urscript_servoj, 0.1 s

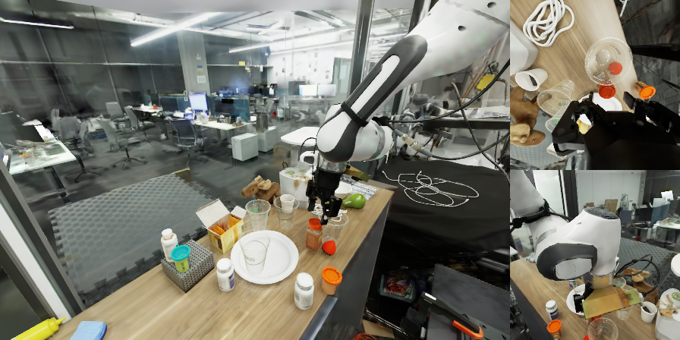R joints -44 22 24 -132 2 153 -84, 516 -145 128, 9 15 -99, -87 50 0, 66. Camera 267 383 541, 64 -66 -40, -73 -68 -5
servoj([-0.7603, 0.3906, 0.4238, -2.3005, 0.0386, 2.6790, -1.4655])
rq_move(49)

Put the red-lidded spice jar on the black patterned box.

servoj([-0.7471, 0.4292, 0.4092, -2.2938, 0.0223, 2.7074, -1.4573])
